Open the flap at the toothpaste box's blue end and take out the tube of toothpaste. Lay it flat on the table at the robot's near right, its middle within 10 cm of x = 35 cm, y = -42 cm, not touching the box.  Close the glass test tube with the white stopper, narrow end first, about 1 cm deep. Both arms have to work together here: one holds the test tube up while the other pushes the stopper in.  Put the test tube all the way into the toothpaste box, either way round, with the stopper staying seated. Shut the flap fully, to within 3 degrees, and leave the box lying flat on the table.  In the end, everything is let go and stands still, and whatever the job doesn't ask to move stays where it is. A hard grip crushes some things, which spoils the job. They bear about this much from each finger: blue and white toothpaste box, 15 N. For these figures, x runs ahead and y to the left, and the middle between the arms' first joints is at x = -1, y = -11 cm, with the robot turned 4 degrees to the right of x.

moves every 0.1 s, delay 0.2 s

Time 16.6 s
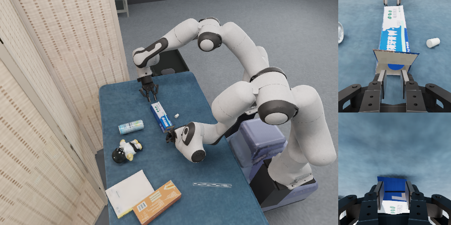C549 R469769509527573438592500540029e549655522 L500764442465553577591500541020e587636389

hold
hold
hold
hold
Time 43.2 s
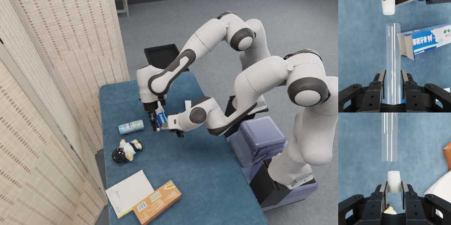C549 R478745432513587452509451413017e570631487 L506744434475585547492450586019e610620394

R501498501
R501498501
R501498501
hold
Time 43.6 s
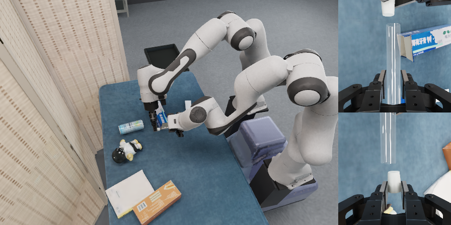C549 R479745432513587452508451413017e570631488 L505743435475585546491450586019e610620394

hold
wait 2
R500501504
R501502507
R502501506
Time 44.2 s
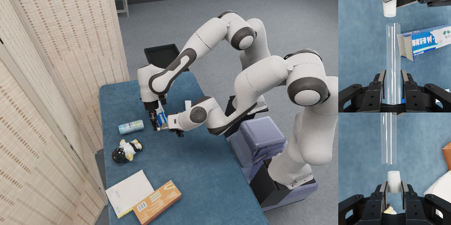C549 R479744433512587452508451414017e571631488 L505743435475585546491450586019e610620394

R504500502
R505499499
R505500500
R505500500
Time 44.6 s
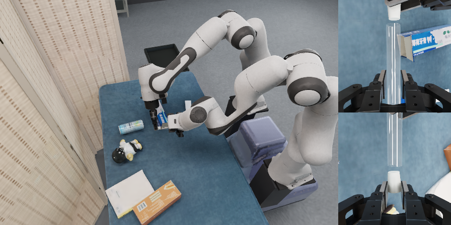C549 R480745435512587452508450414017e571630489 L505743435475585546491450586019e610620394

R506500500
R507500500
R507500501
R507500501
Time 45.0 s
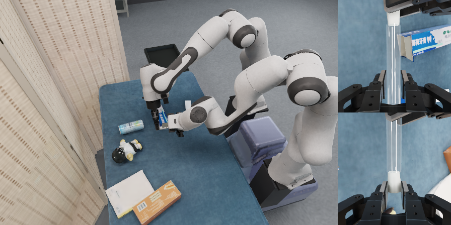C549 R482745435512587452508450414017e573629489 L505743435475585546492450586019e610620394

R507500501
R506500500
R505500500 L498500499
R504500500 L498500499
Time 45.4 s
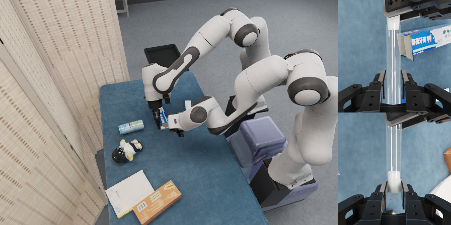C549 R484745435512587452508451413017e574628489 L506743435475585547492450586019e610620394

R504500500 L498500499
R504500501
R504500501
R502500501
hold
